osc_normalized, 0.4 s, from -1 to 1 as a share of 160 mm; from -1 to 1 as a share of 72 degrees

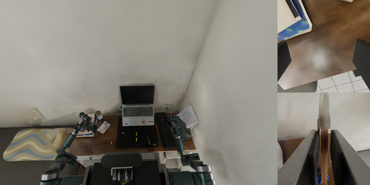R 391 -526 185, -19 -69 -69, -98 19 8, 11. L 491 402 136, 0 0 -100, -34 -94 0, 62. Camera -105 -67 1266, 70 -1 -71, -3 -100 -2

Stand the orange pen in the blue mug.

[0.195, 0.068, 0.165, -0.359, 0.006, 0.021, 1.00, 0.000, 0.000, 0.000, 0.000, 0.000, 0.000, -0.55]
